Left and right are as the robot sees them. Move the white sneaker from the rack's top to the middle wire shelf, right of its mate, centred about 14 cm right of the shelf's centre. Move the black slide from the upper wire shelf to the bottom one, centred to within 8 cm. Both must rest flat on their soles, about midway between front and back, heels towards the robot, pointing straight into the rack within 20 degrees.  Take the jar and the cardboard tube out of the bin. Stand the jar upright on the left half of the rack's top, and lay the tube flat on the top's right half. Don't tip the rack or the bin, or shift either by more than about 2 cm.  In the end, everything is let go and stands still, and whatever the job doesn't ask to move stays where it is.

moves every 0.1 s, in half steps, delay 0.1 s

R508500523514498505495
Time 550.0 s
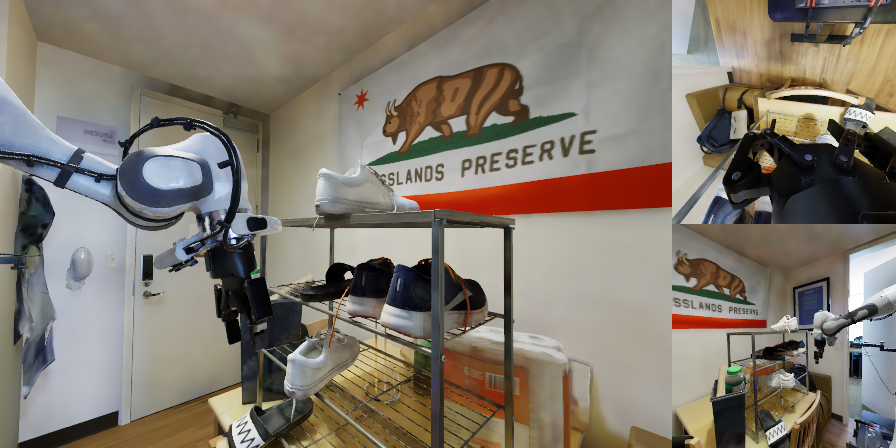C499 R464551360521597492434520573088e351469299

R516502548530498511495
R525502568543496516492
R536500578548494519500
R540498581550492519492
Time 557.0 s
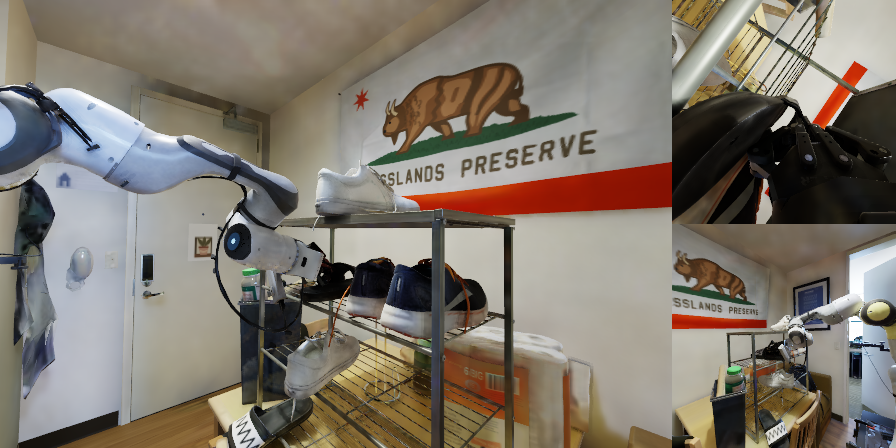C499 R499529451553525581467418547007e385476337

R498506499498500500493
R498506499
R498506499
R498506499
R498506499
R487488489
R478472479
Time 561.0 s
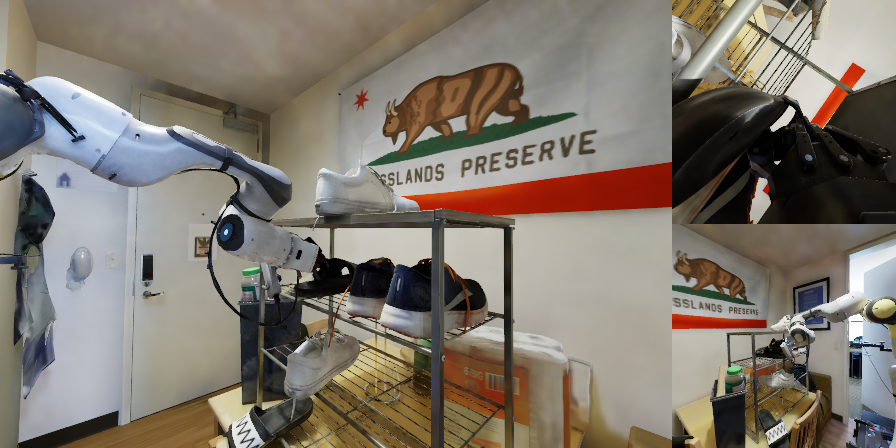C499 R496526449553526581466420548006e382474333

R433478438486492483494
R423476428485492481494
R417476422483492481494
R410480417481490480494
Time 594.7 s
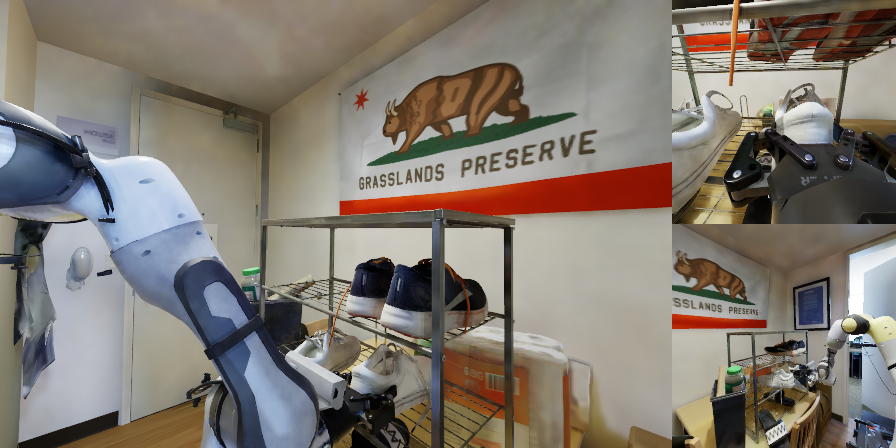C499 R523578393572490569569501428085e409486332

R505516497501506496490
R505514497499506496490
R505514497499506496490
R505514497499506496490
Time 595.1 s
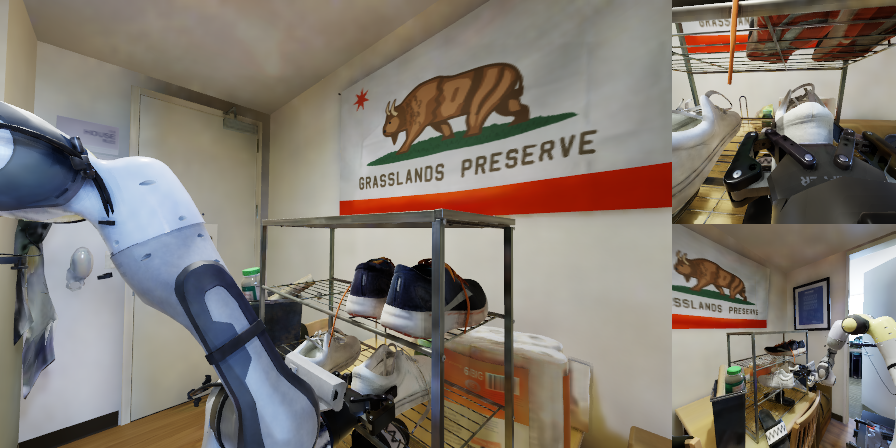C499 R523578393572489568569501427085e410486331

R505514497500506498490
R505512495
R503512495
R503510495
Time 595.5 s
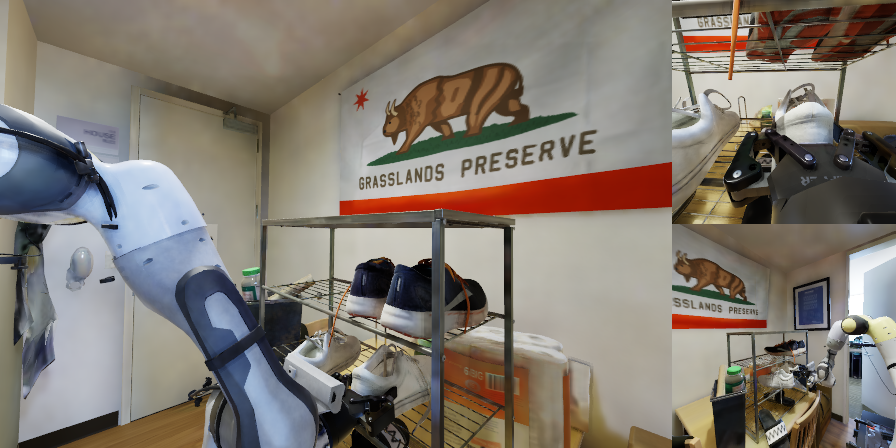C499 R524578393573488567568501426085e411487331

R503510495
R503510495
R503510495
R503510495498502500514
R503510495
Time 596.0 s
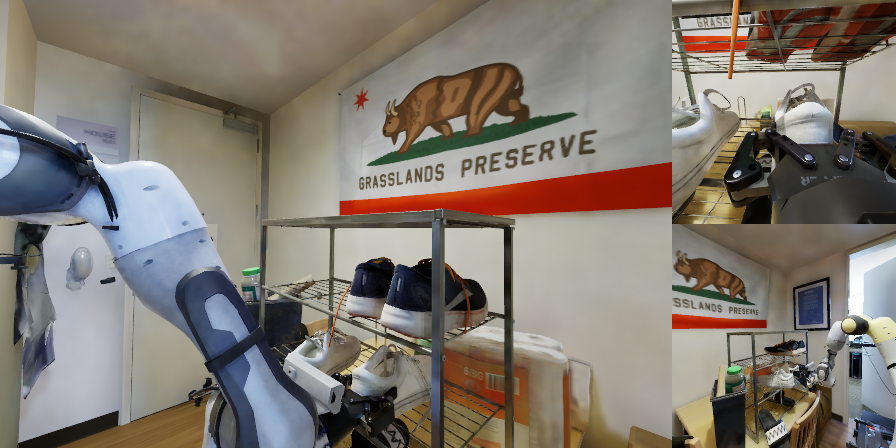C499 R524578393573487567567501426085e411487331

R503510495
R501508496
hold
R497498503
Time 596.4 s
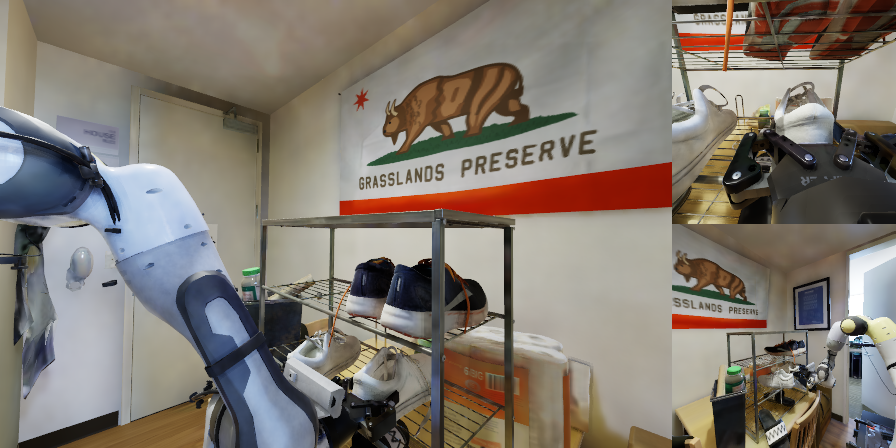C499 R524580392574488566566500425088e412488331

R497498503
R497498503
R497498503
R497500503
R475496481
R452494462
R446494456
R428486440498498500500
R413478433
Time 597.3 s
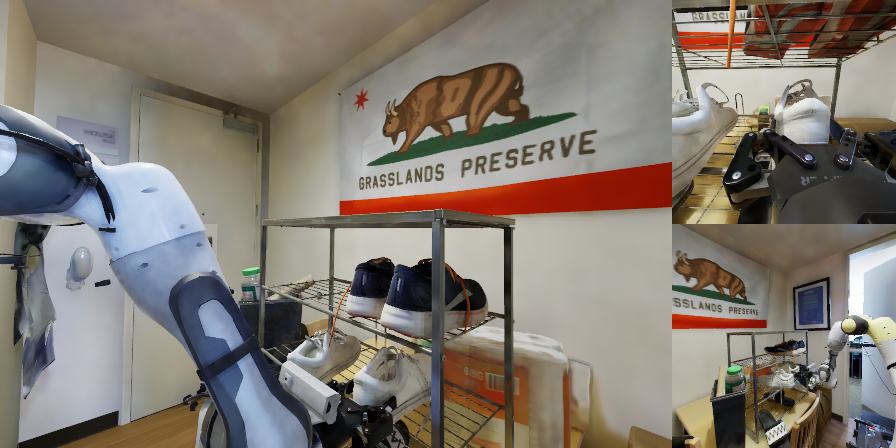C499 R522581389575489565566500425088e411487330

R417474440
R407470440490490494500
R401470442483482490500e440450439
R417470456485482489500e450460446
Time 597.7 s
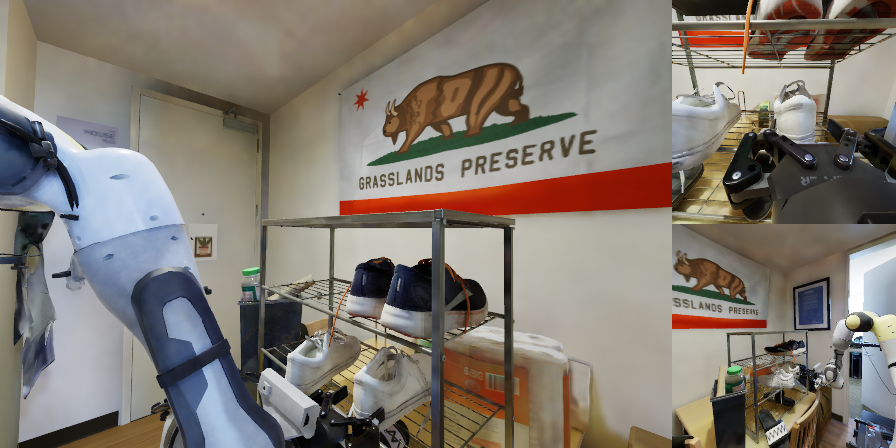C499 R514581381574492567567498426088e407483326

R424470459480478486500
R424472469475472481500
R425476479468468479500
R429478478466466478500
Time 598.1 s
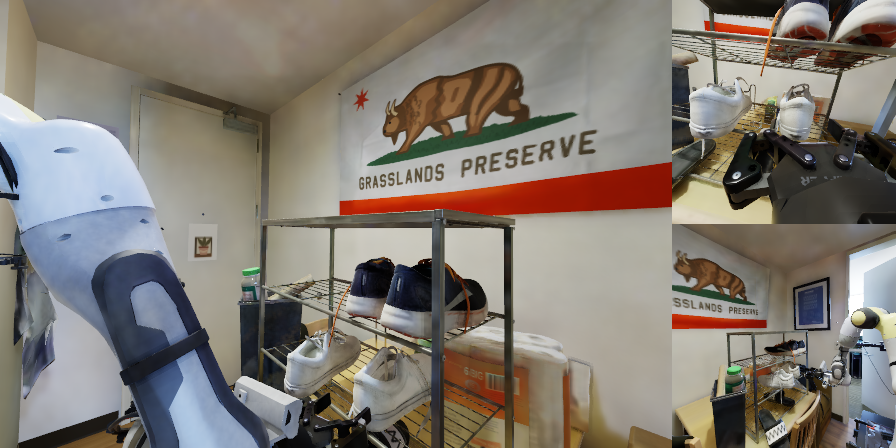C499 R506579375566495575574484434088e402479320

R429478489464466478500
R430478499462464478500
R425476514462464478500
R424474525464464478500
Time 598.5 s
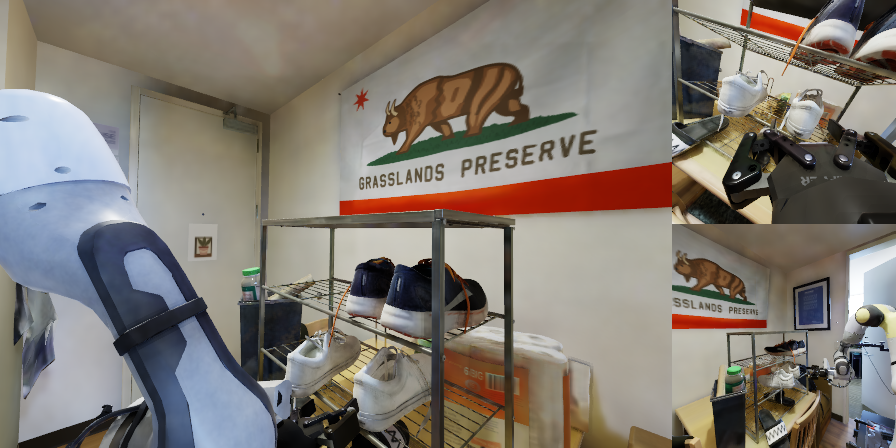C499 R499577374552504585581465452088e397476316

R421472538463464476500
R417474549463464476500
R412474563463462476500
R408472570463462476500
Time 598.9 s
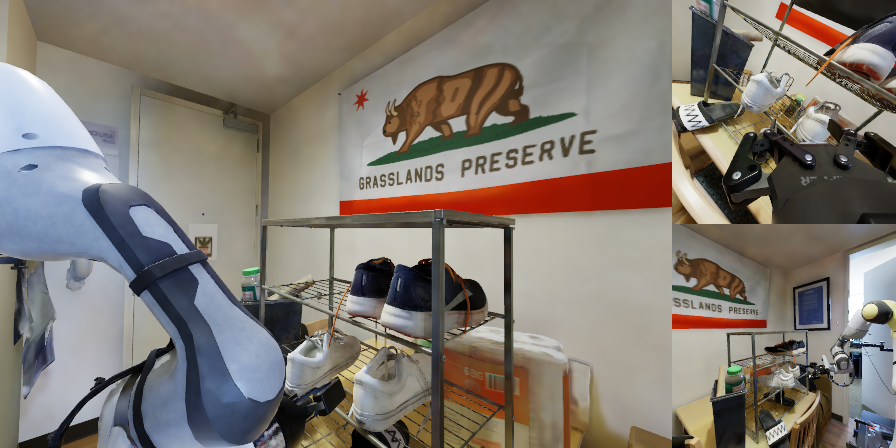C499 R491574379538515591582449474088e390473314

R426478551473472484500
R430478550475474483500
R426480551475472481500
R432486543478476485500
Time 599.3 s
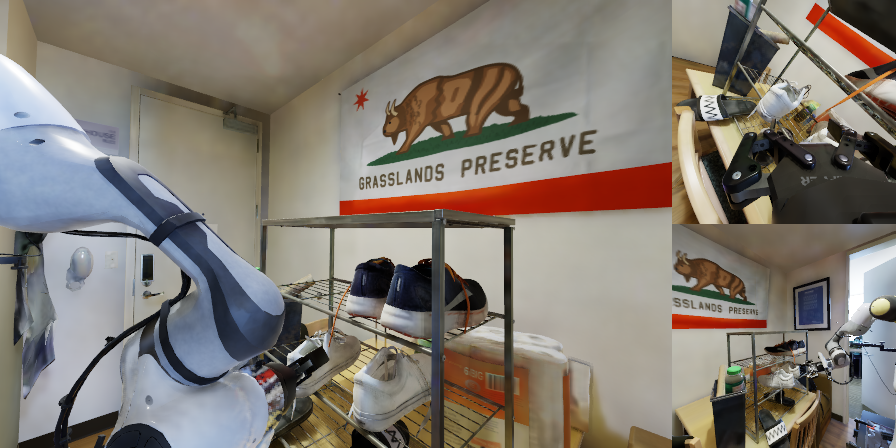C499 R483570388527525593579438494088e382470314

R428484553478474485500
R426482557475472483500
R430484552475474483500
R430480558475474483500
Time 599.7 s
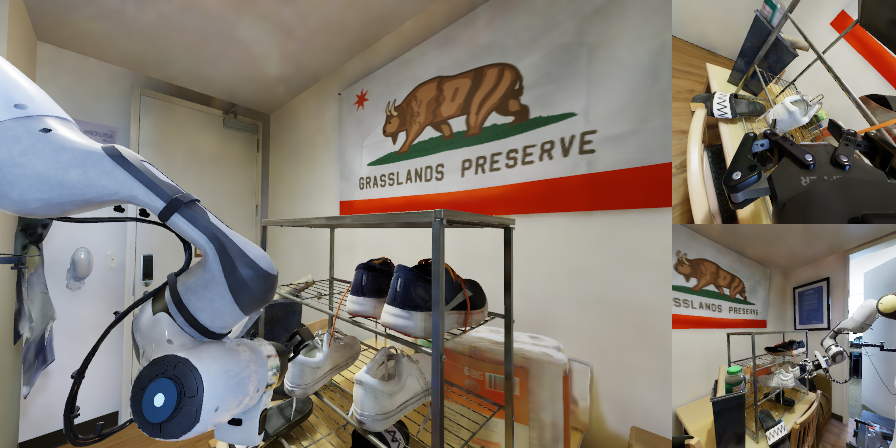C499 R475568397518533593573432510088e377469313

R430478560475474483500
R435482555476476485500
R434480559476474485500
R433480562474474486500
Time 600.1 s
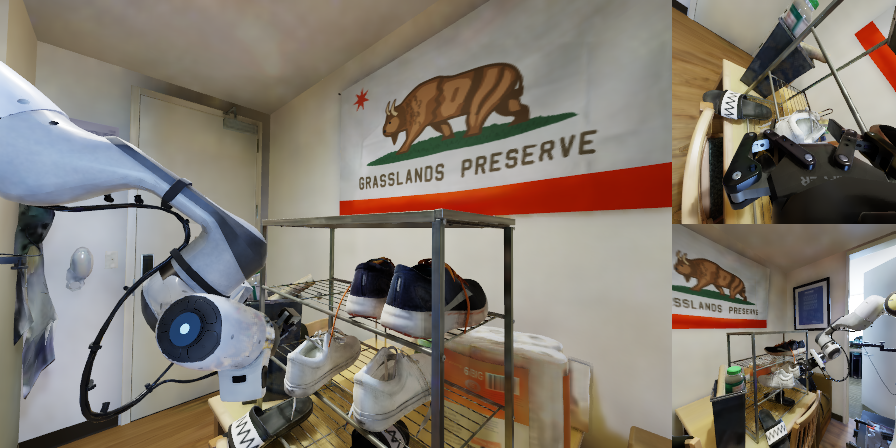C499 R467565407510542590564428527088e372468313

R438482556476476487500
R436482559474476486500
R436482559473476484500
R443484553476478485500
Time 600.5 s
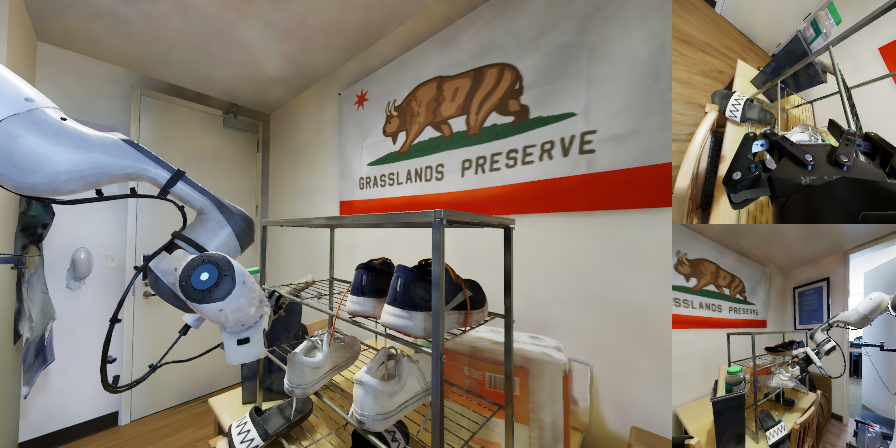C499 R459562417503552585553427543088e369468314

R442482557475478483500
R440482558475476483500
R447484552476478485500
R445484555475478483500
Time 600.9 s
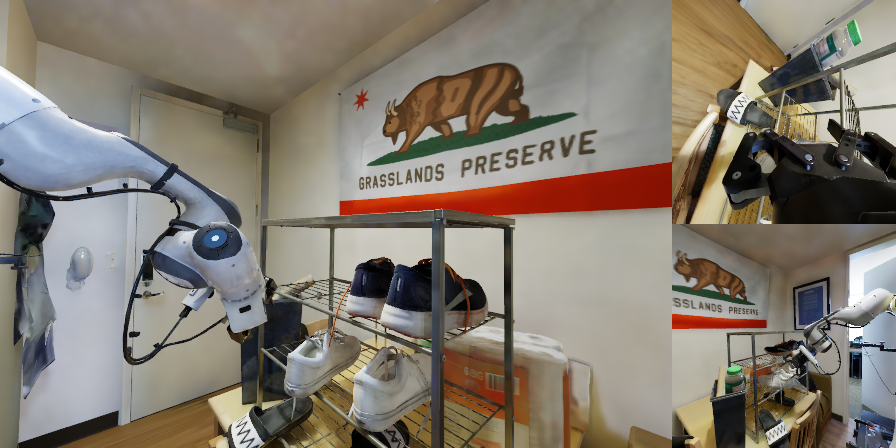C499 R451559427499561579540428557088e367468315

R446484558474478480500
R453486551477480481500
R452486557476478479500
R453486559476478477500
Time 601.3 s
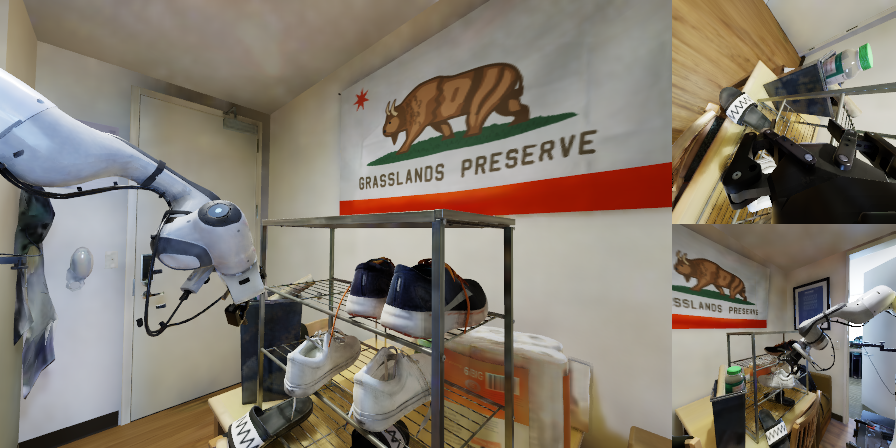C499 R443555437497570571525431568088e365468317

R461492553479480481500
R461490559478480479500
R460490563477478475500
R468494553480482478500
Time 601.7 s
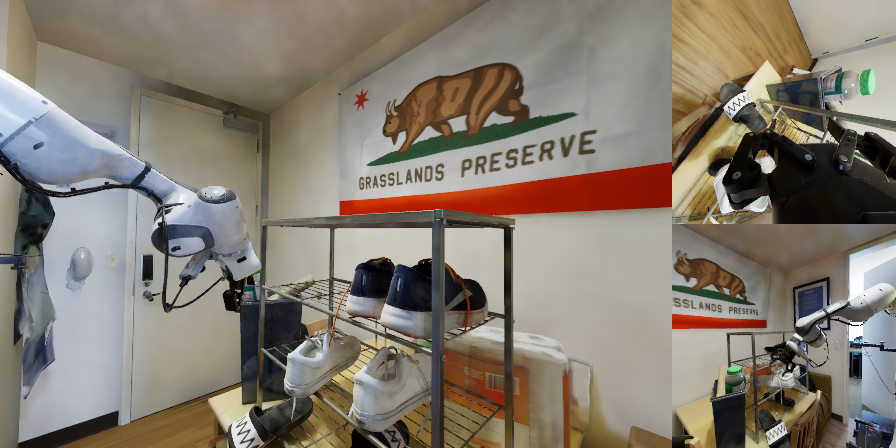C499 R437551445498577564509437577088e365468319

R465490558482480476500
R466488562481478472500
R475492547484484477500
R474488554485482473500
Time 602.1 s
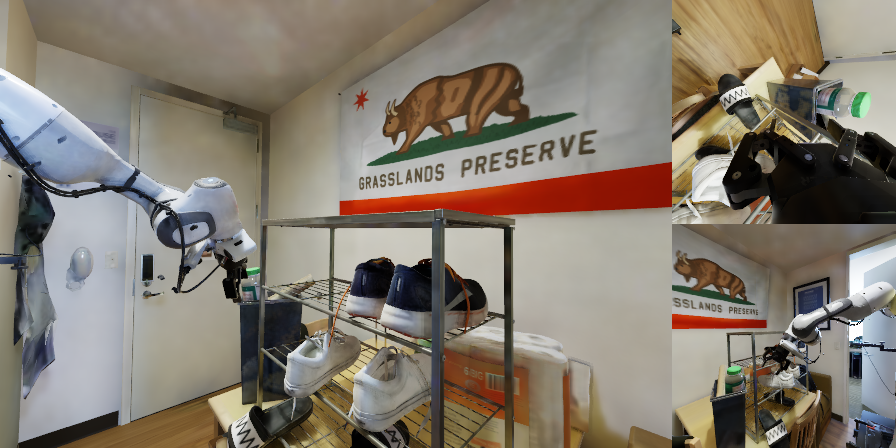C499 R431547454503582557492443582088e366469322

R475486556486480466500
R474480562486478458500
R471476565487478456500
R472476562489478455500
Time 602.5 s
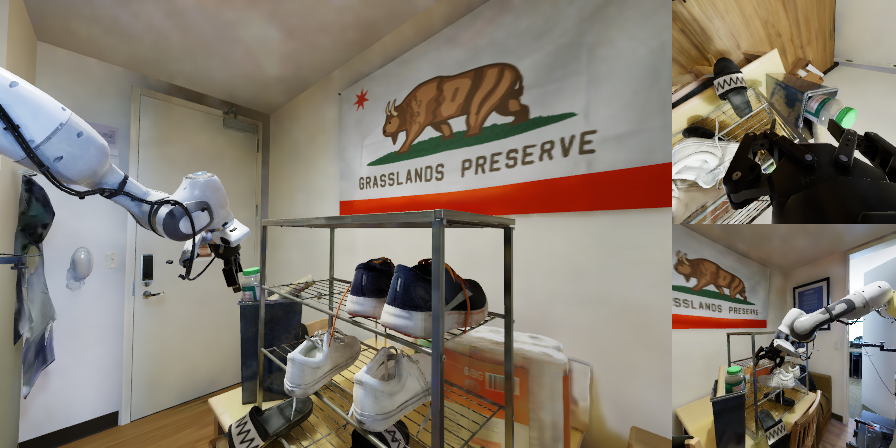C499 R426543463513584553473452583088e367469324

R477476557491478455500
R482476554491478453500
R485476549491478453500
R484476545492478450500
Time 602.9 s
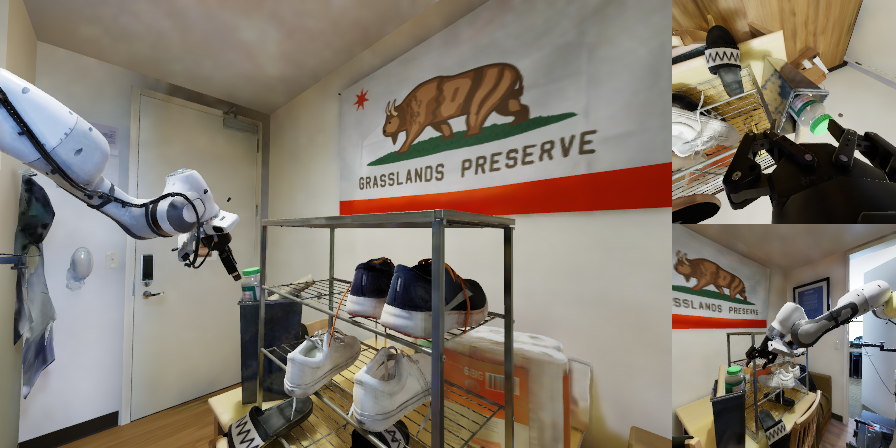C499 R422537472527581552453464581088e368470327

R486476543492480450500
R486476536494482450500
R489476530494482450500
R491476521494484450500
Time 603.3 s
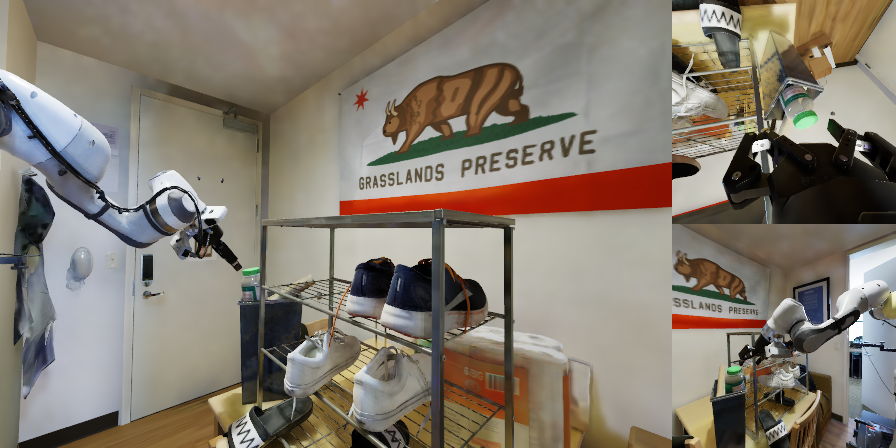C499 R419532478541574554437480575088e369471329

R494476516495484448500
R495476512495484448500
R494476510495486448500
R497484503497490462500
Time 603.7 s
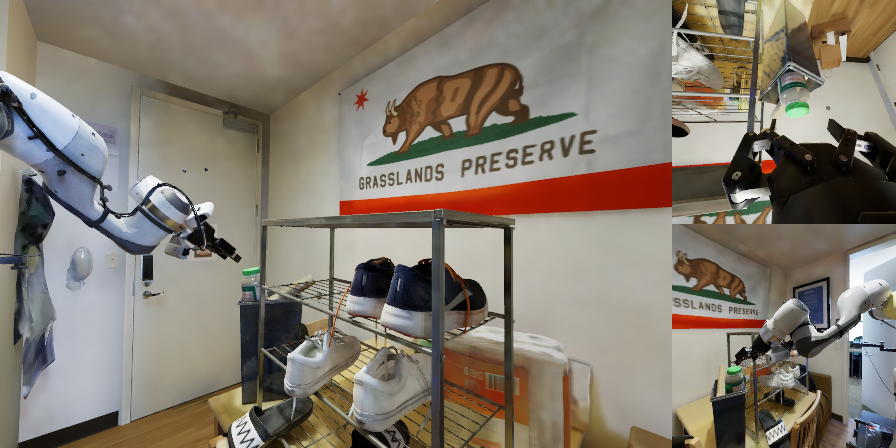C499 R416528481553562558427499569088e368471330

R501492498496496476500
R507498494497502486500
R510500491496504491500
R510502491496504493500
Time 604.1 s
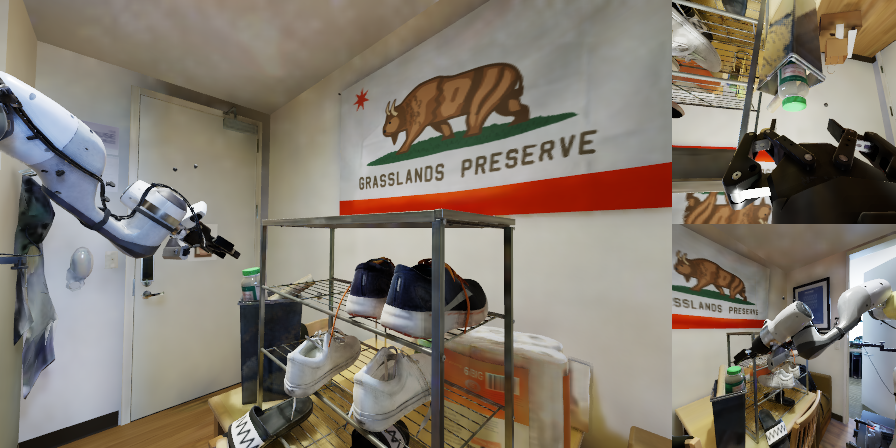C499 R415526483557556560425506565088e368471330

R510502491496504493500
R506502492499504494500
R505502495
R501500496
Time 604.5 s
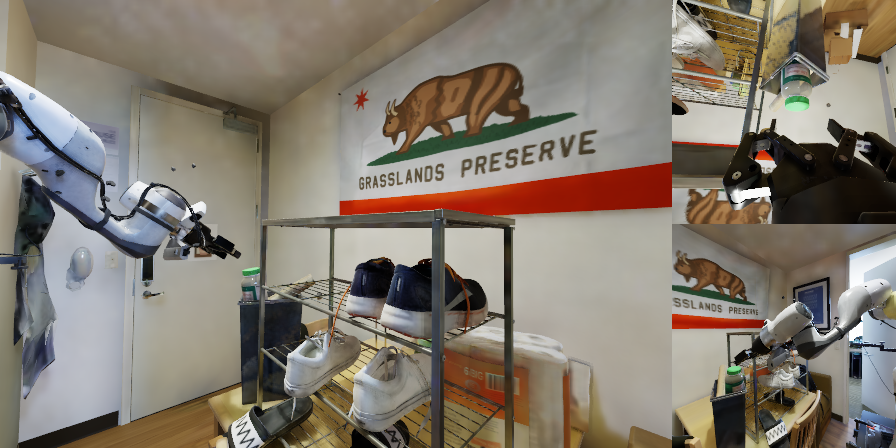C499 R416526482559555559426509566088e368471330

hold
hold
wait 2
R518518516499498502500
R535534533
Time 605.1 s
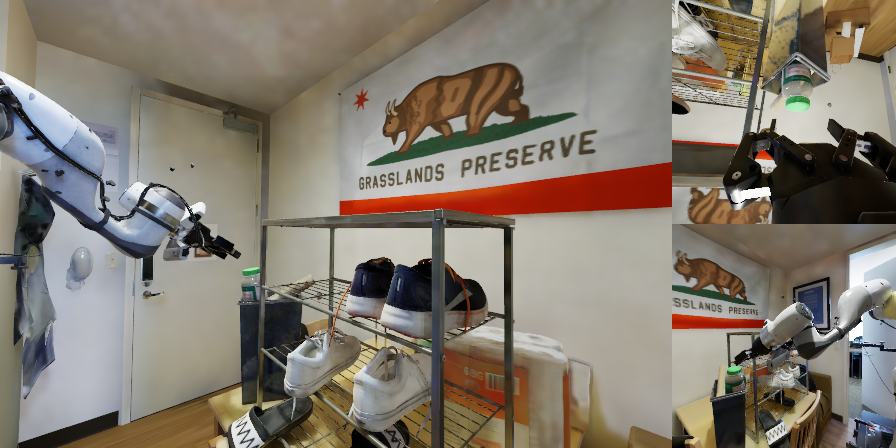C499 R416526482560555558426509567088e368471330

R536538538497498505500
R542550554498498507500
R544554563498496507500
R545554565499496506500
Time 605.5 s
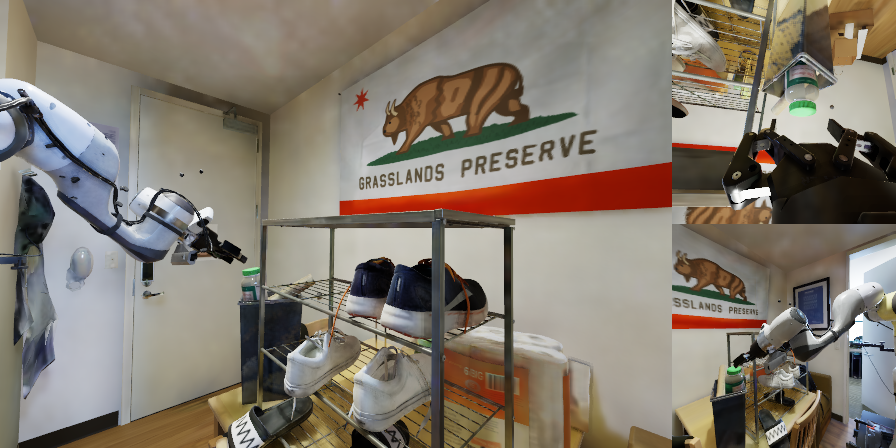C499 R422531484560556557427510567088e372472334

R543556566
R533544558
R523534552
R512518540
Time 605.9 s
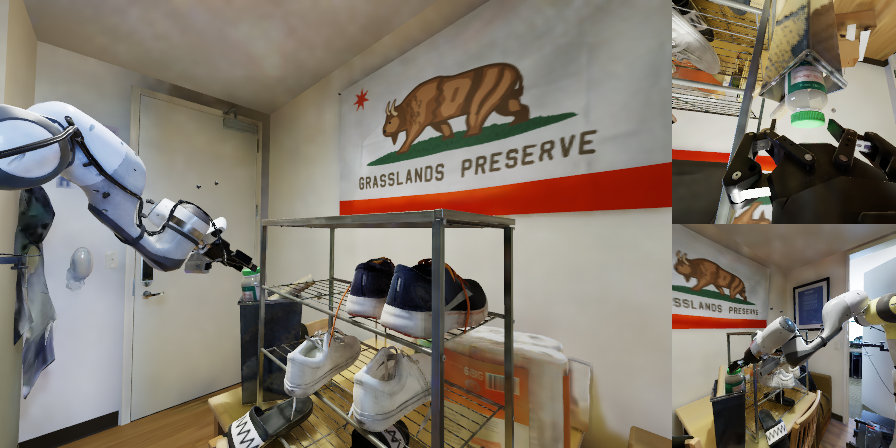C499 R428539490559557557426510567088e379476341

R505508530
R501502520
R499500515
R499500513
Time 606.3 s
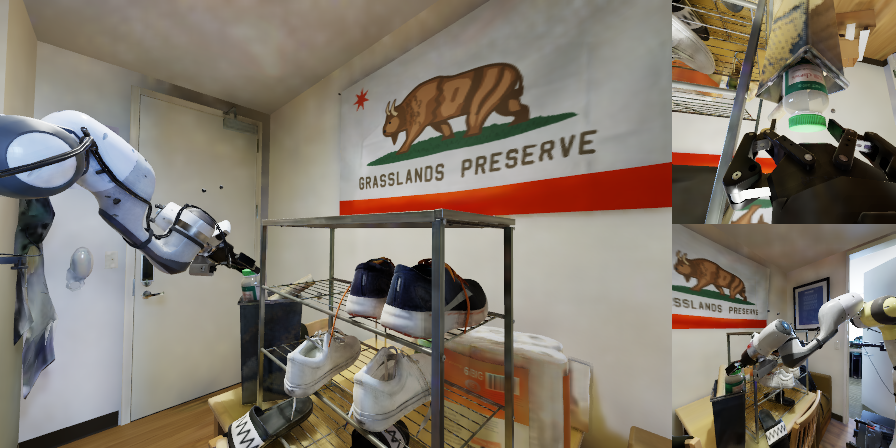C499 R429540493559558557426509567088e381478344

R501500512
R501502512502498501460
R500502510502498501460
R499502506500498502460
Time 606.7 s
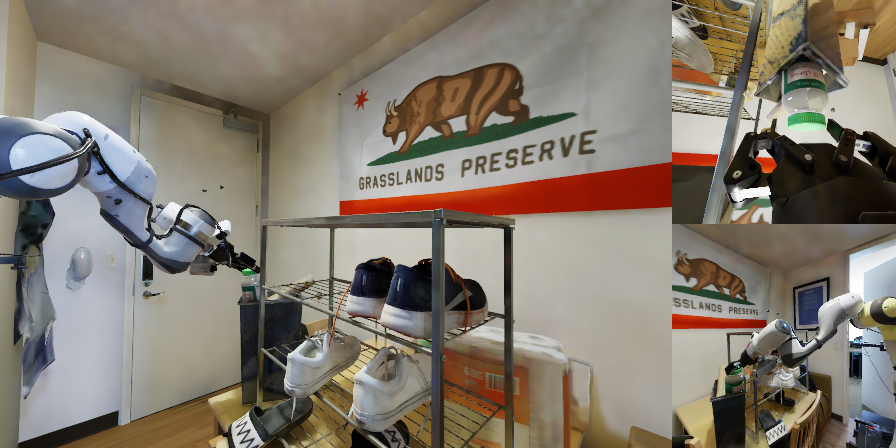C499 R430540494558557557426509567081e381478344

R499502504500498500460
R498500500500500500460
R498500499500500500460
R500500498500500500460
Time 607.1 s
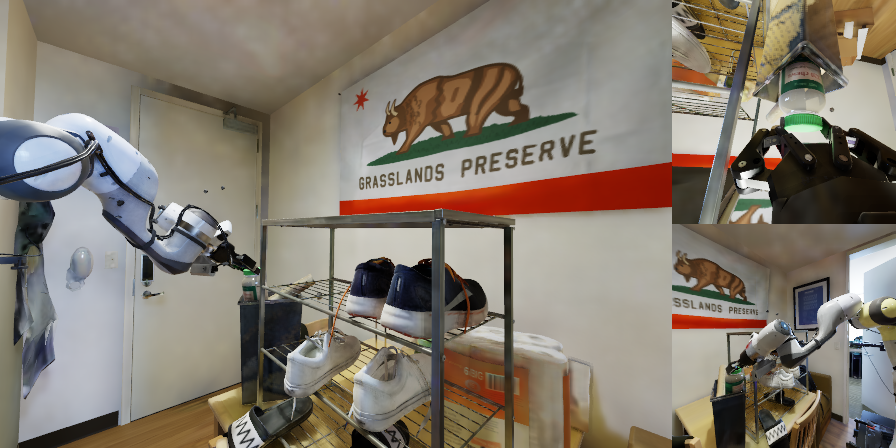C499 R430540495558557558426508566062e382478345

R500500498500500500460
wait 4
R495472497
R491444496
R481408490
R473382482
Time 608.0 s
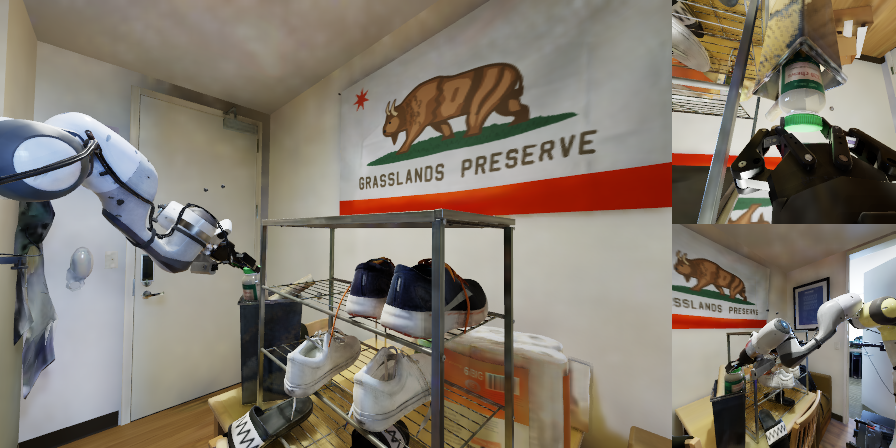C499 R429537496558557559425507566062e381478344

R464362472
R457354461495502497490
R468396463493502498490
R480442468493502498490
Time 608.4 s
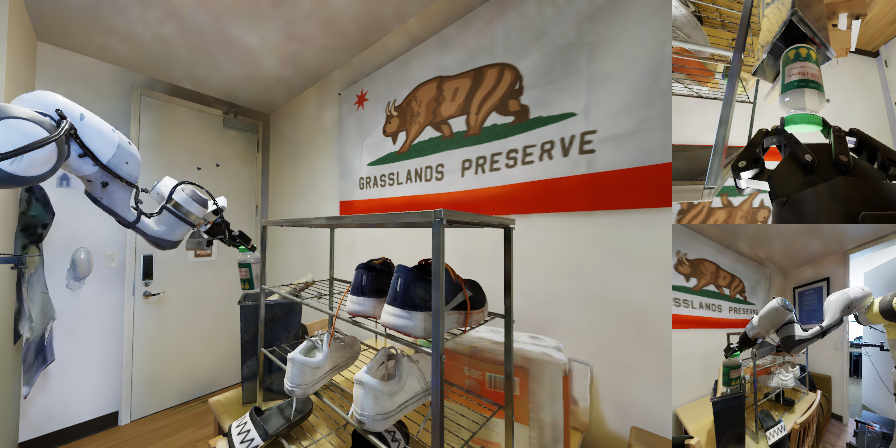C499 R424518495557556561425506566062e377475340

R492484477492502500490
R500508484492502502490
R502514485490502502490
R501512485492502502490
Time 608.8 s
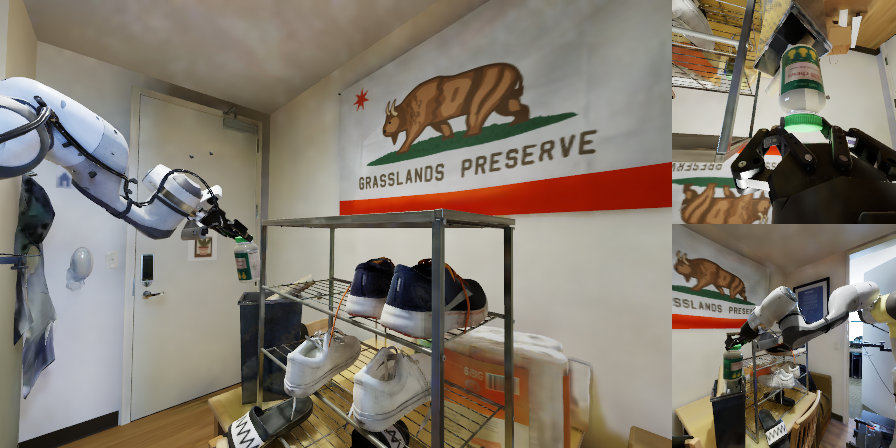C499 R423512493558555560425506566062e374474337

R499508488494502501490
R498504490
R498500492
R501498494
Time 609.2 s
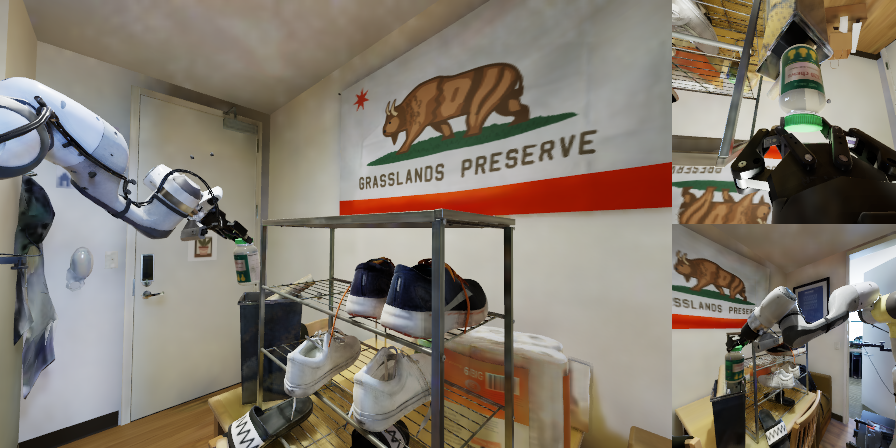C499 R423513492558557558425508566062e374474337

R501496494
R501496496
R499496496
R499498496
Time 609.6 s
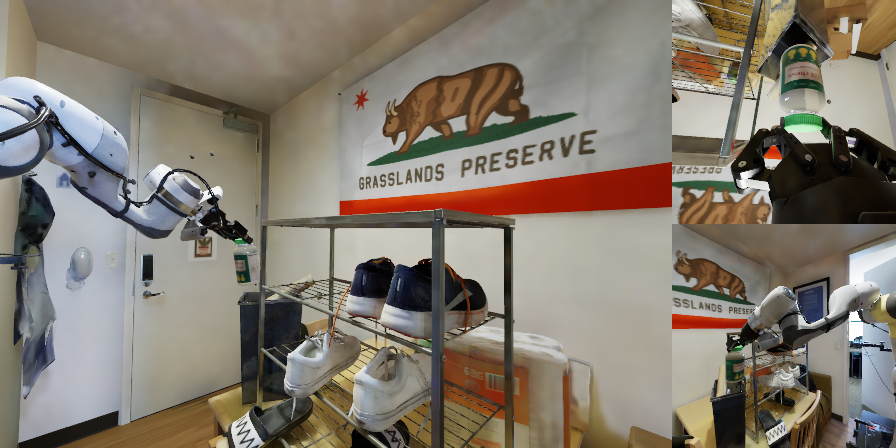C499 R423513492558557558425508566062e374473337

hold
hold
hold
hold
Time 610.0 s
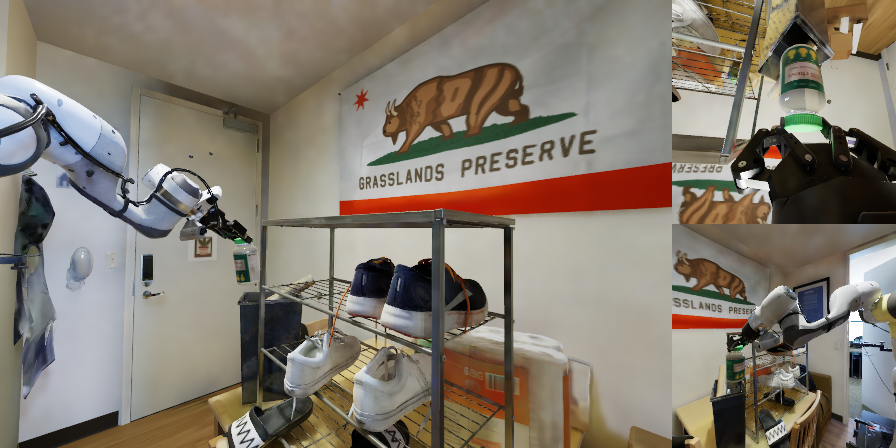C499 R423513491558557558425508566062e373473336

hold
R496452499
R492404494
R489360490
R487334491502498500490
R486330493
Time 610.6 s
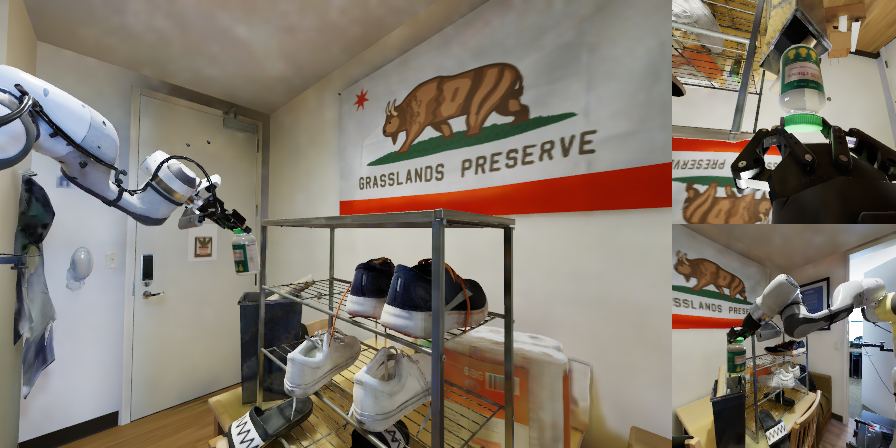C499 R422501489558558558426507567062e372472335

R489336497
R497342497
R504346499501496504490
R521350493
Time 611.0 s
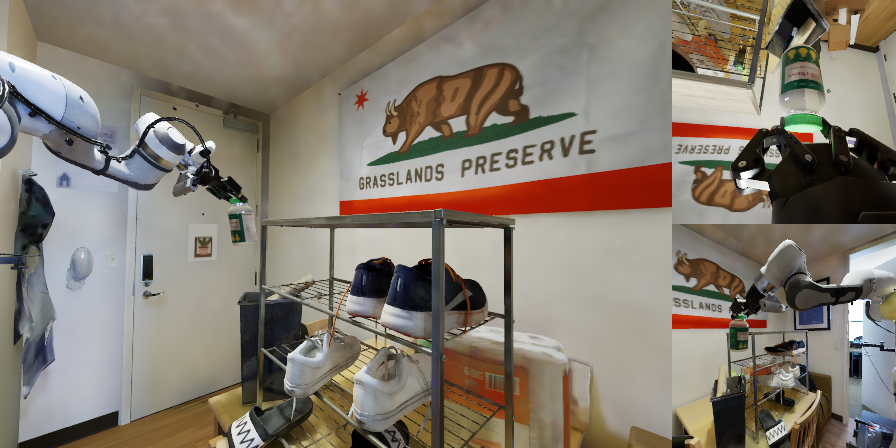C499 R419476485558557558426507567062e369471333

R534354489501496504490
R559368481501496504490
R579380477501496506490
R589410476501496506490
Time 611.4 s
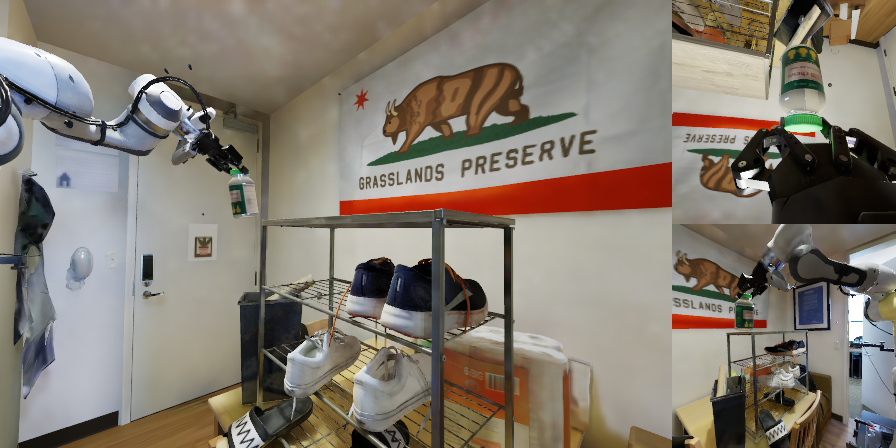C499 R423454478558557558426507567062e370472334

R595436477503496503490
R595454477
R575472486
R574480482500498502490
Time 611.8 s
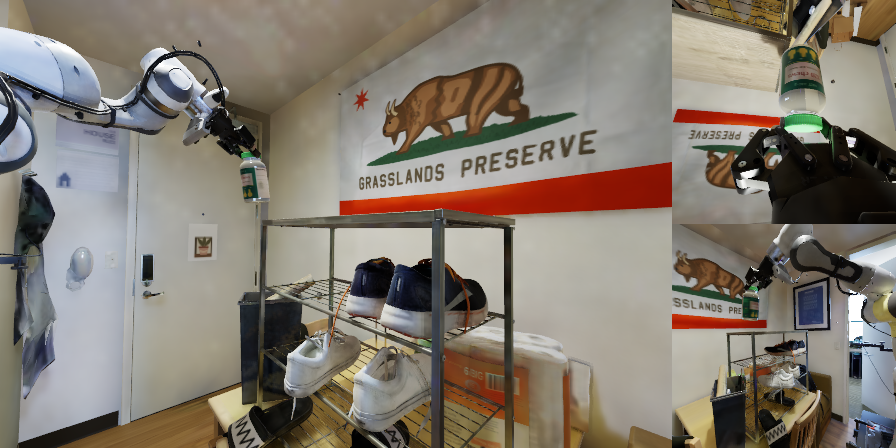C499 R435443471557557559426506567062e374473336

R577486479
R590488472499498504490
R577490477
R581500476
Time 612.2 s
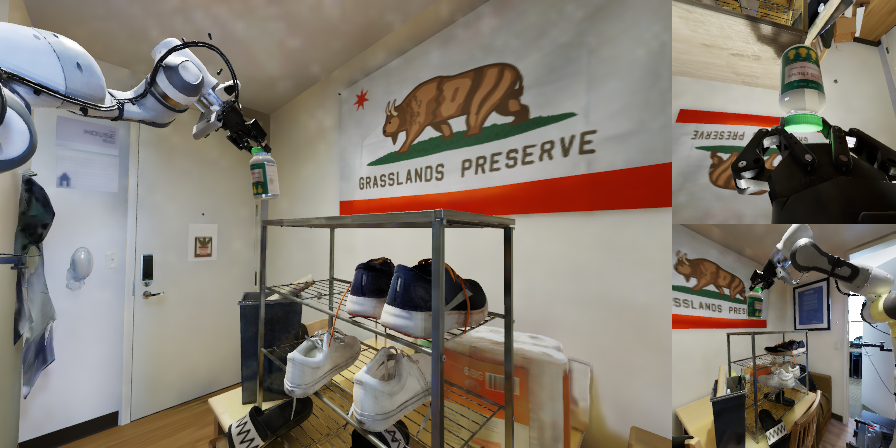C499 R444441466556558559425506566062e376473335

R583510478499498504490
R592518473497498505490e534510506
R580514480
R581524484499500504490
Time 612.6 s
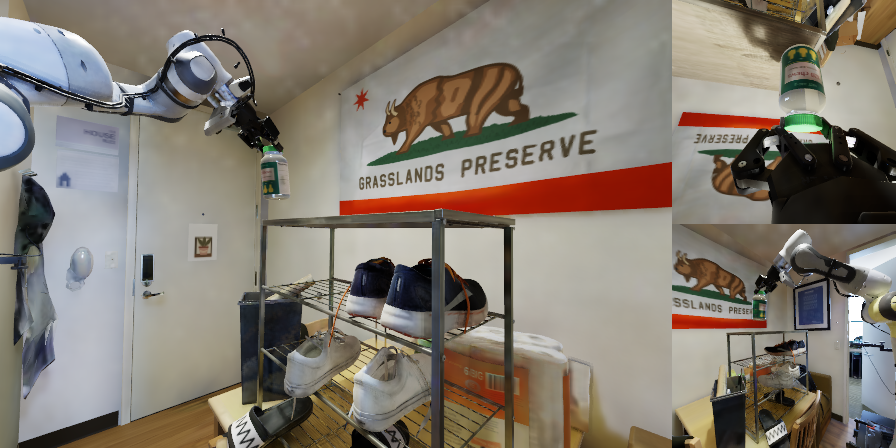C499 R454442461555561558425505566062e378473334

R579534487498500507490
R585542485498500507490
R571536489
R571540489497500505490
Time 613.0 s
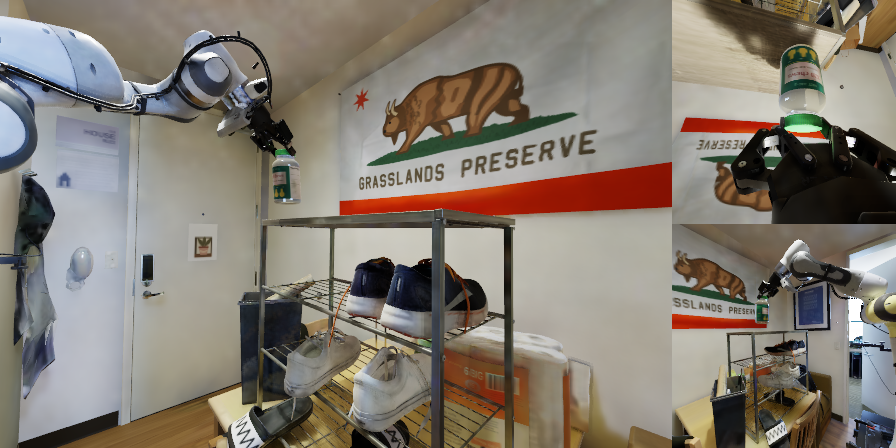C499 R464447457553564556425504567062e381474334

R566538490
R564536491499500502490
R562532491499500502490
R554524495
